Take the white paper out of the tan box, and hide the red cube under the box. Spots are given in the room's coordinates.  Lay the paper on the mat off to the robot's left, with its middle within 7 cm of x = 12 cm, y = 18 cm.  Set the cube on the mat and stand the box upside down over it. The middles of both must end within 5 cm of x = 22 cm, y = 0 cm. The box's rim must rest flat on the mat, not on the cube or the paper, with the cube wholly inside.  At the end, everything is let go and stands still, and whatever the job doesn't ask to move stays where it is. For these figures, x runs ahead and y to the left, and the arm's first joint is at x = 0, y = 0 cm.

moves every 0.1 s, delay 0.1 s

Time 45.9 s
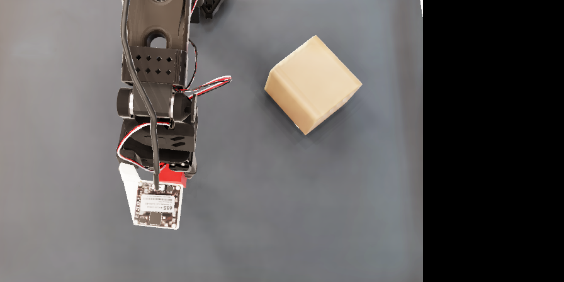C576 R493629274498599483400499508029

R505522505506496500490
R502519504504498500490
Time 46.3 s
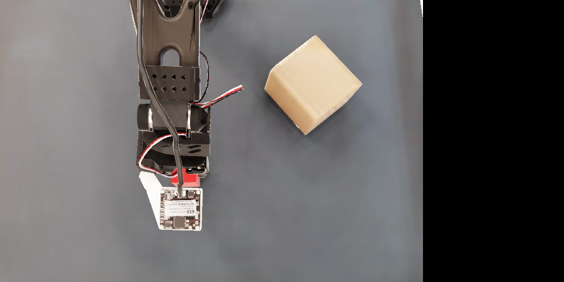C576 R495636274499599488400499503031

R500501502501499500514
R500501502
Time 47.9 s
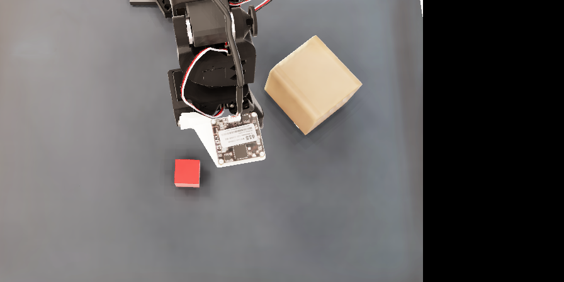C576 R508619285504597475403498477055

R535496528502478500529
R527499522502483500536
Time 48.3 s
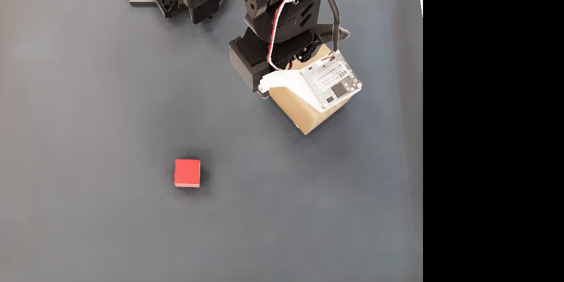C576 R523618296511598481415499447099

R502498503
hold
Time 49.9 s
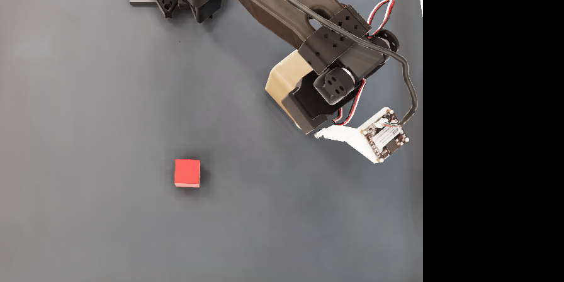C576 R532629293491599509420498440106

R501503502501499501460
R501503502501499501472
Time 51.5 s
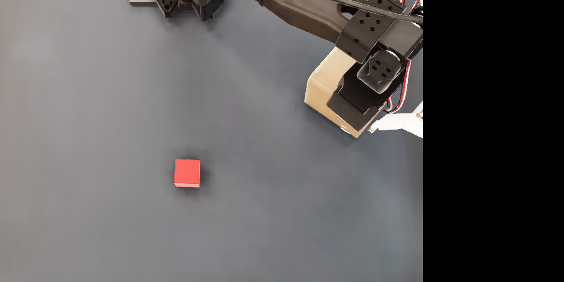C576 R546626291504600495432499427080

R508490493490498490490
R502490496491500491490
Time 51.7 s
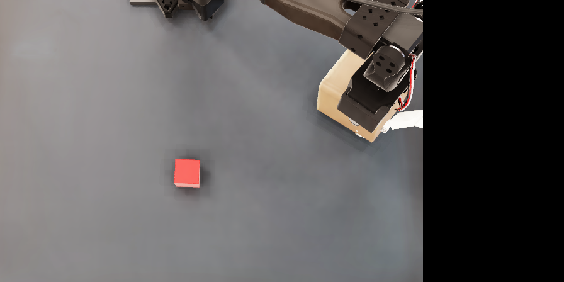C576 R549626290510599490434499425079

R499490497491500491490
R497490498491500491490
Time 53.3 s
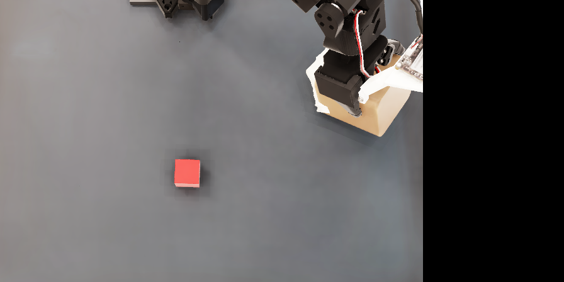C576 R548622291536587467435499424078

R500498499
hold
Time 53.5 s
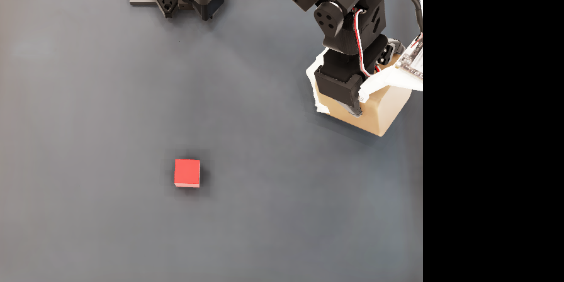C576 R548622291537587467435499424078

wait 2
R497497501496501495490
R495494502493502490490
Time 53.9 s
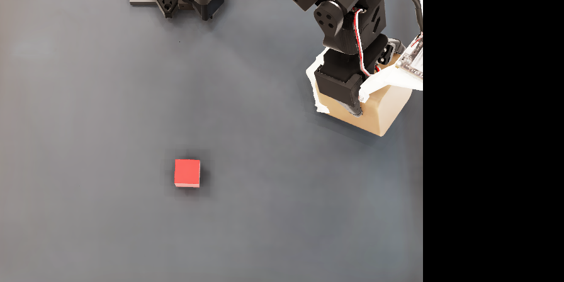C576 R548622291538586466435499424078

R494494503493503489490
R494494502493503489490
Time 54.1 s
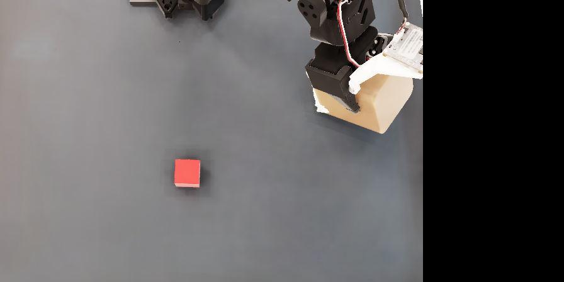C576 R547621292543582462435499424078

R496493501493503489490
R497491501493502489490
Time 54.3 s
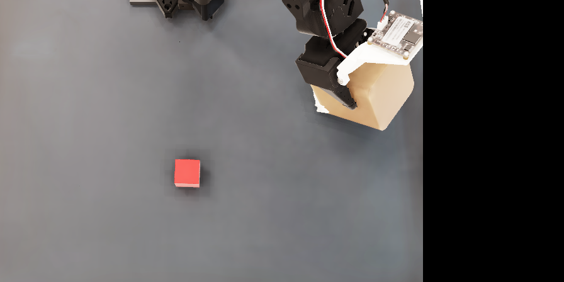C576 R546619293550575456434499425078

R497490500492502489490
R498489500492501489490
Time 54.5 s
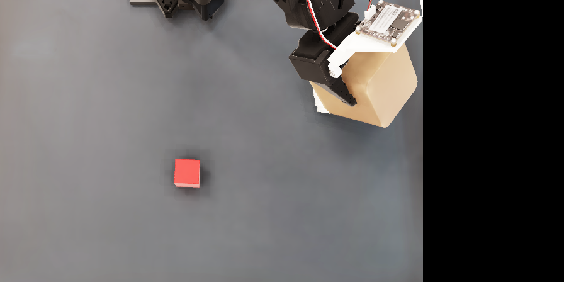C576 R546617293555568451434500425078

R499494500496501494490
R500498499
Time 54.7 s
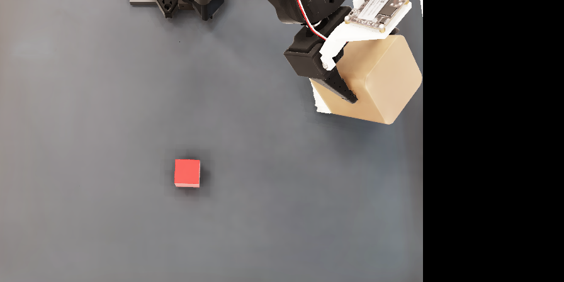C576 R545615293559562448434500425078

hold
hold
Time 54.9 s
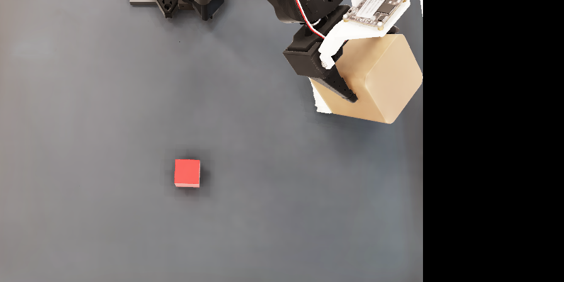C576 R545615293559562448434500425078

R506488494500501498490
R513477490
R501473480496507494490
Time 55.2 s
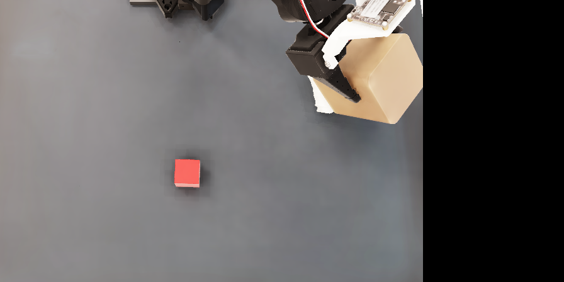C576 R547612292559561448433501425078

R485477472494513492490
R464486468491520491490
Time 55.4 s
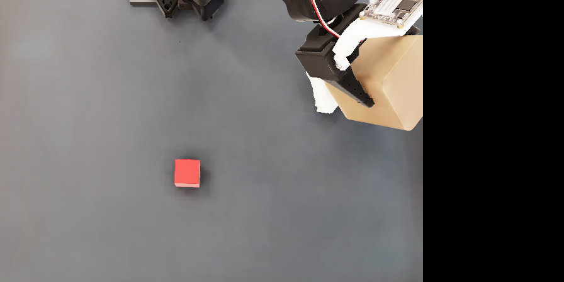C576 R546608288558559443429501429078

R450489468486525489490
R441501475487527491490
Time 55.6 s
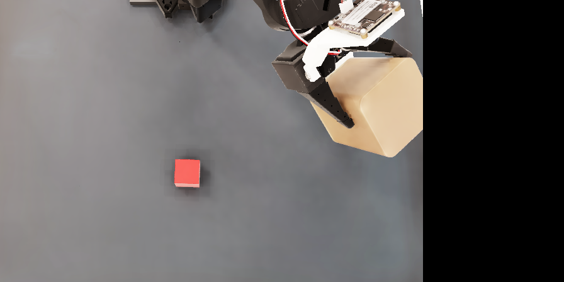C576 R538604281552548429419501441078

R439509482487527492490
R438510487488527494490
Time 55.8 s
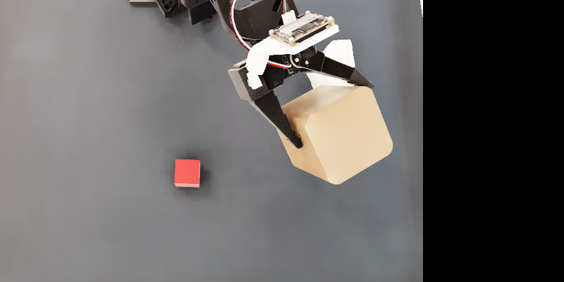C576 R528605277543540419411502454078

R437512492490528496490
R441510495492527498490
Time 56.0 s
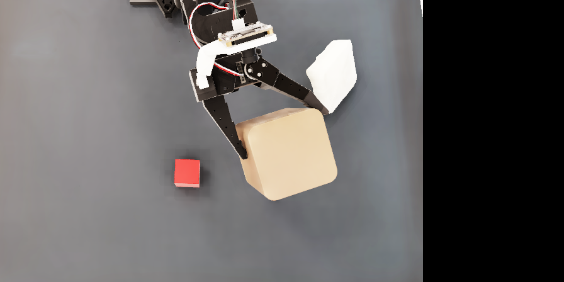C576 R515607274527530409404502472078

R444509498495525499490
R459507499497519499490
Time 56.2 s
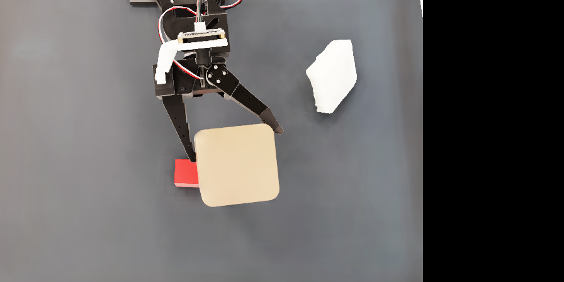C576 R500609273504521402400502496078

R471508500500513499490
R486505500500506500490
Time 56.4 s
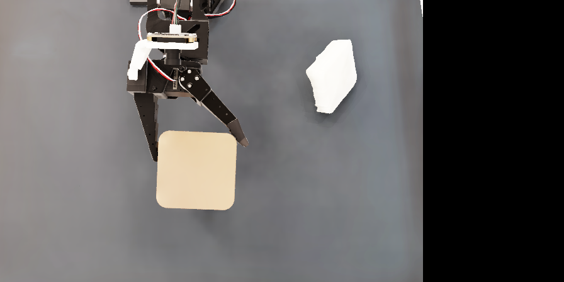C576 R492610272492519402400502508078

R496503500
R500502500
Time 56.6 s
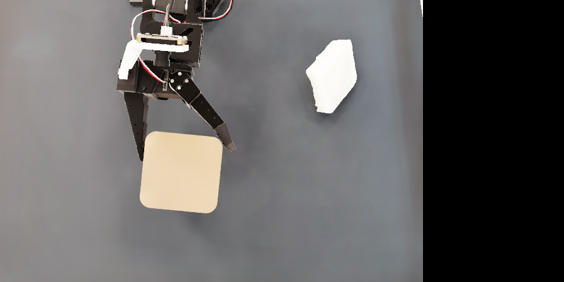C576 R490610272488519402401502512078

hold
hold
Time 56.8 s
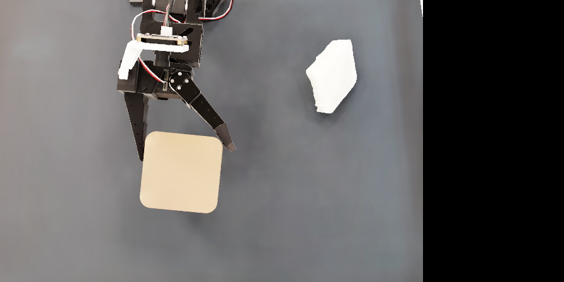C576 R490611273488519402401502512078

hold
hold
hold
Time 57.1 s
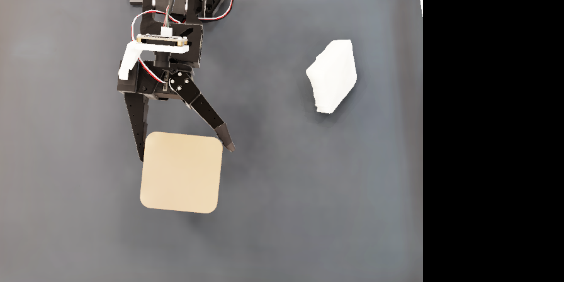C576 R490611273488519403401502512078

hold
hold
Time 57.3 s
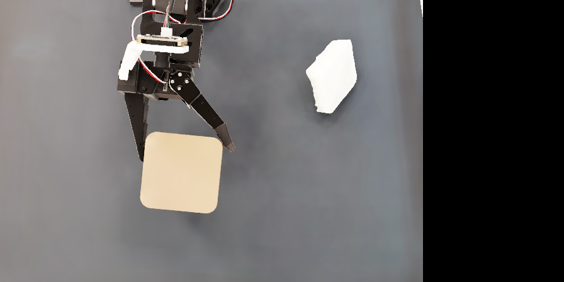C576 R490611273488519403401502512078

R499512500
R498524500
R498529501503501499490
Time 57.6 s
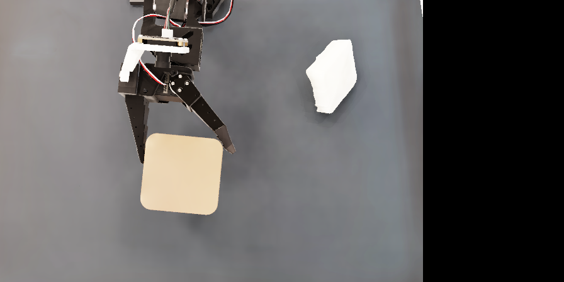C576 R490613272489516402401503512078

R499524501
R499516503
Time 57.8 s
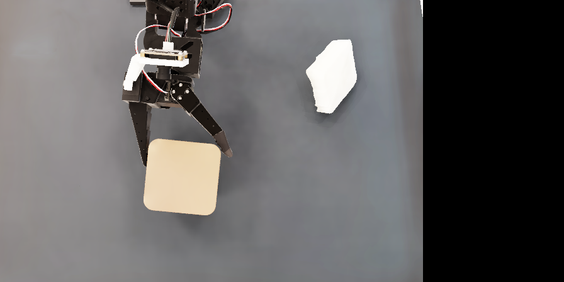C576 R489619273489520403401503512078

R500512505
R500509507
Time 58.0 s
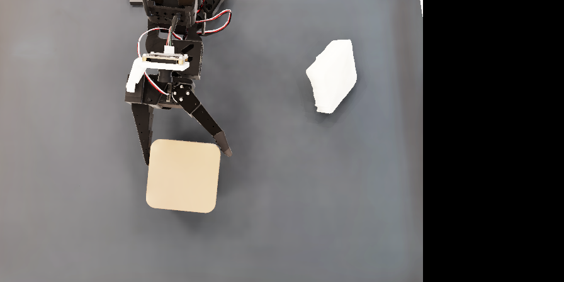C576 R489622274488520403401504513078

R500509510
R500506507502500500527
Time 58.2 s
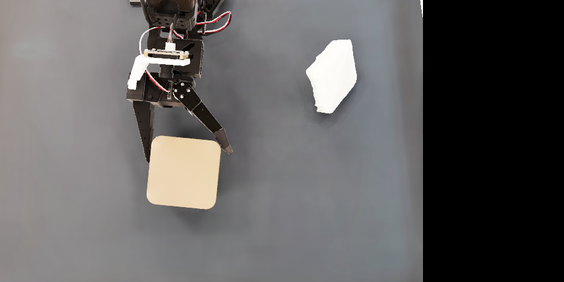C576 R490623275488516402401504513078

R500504503502500500527
R500504502502500500523
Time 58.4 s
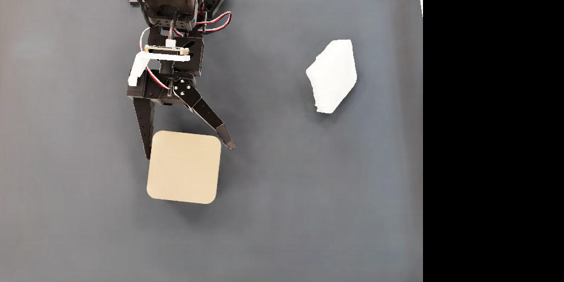C576 R489623275488515402401505513089

R500504502502500500507
R500504502
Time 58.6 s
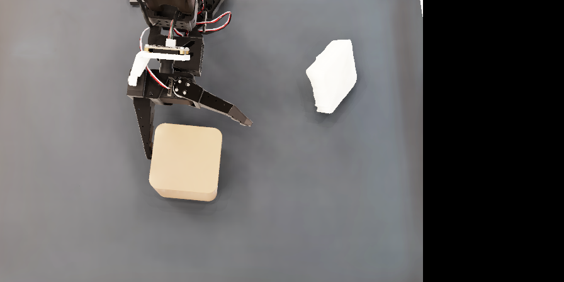C576 R489623276488515402401505513104

R500504501
R500503501
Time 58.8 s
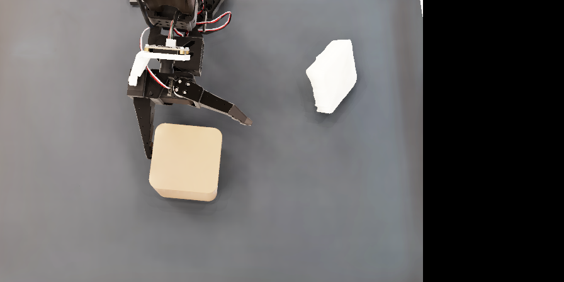C576 R489623276488515402401505513104

R500502501
hold
hold
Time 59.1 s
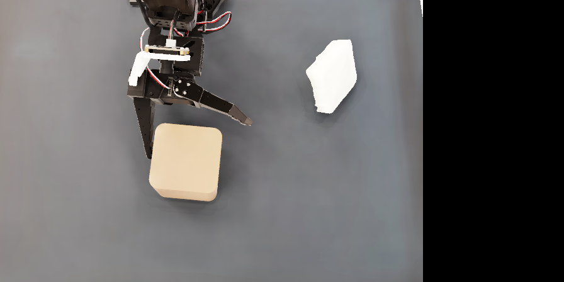C576 R489623276488516402401505513104

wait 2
R498494501507501500500
R497491506512502499500
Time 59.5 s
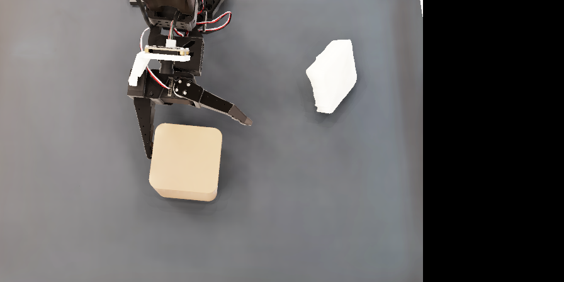C576 R489624276488519403401504513104

R496483506509503499500
R496483509511503499500
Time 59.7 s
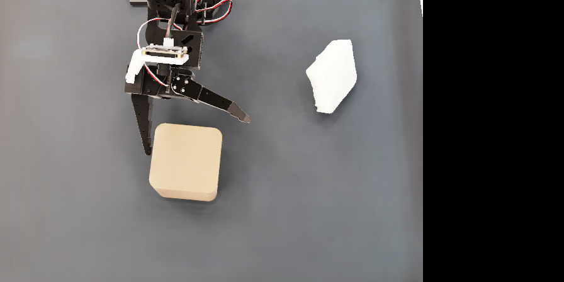C576 R489623277487526404401503514104

R496482509515504498500
R498479516519503497500
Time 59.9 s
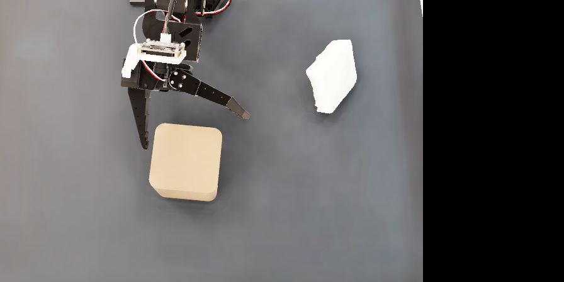C576 R488621278486534407401502516104

R499469524528503496500
R499468524528503495500
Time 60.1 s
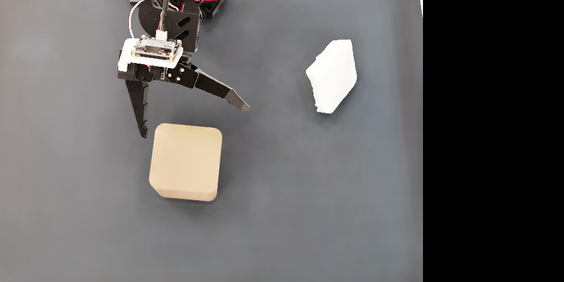C576 R488620282485554417402502519104

R499470521524503496500
R500483509509501498500
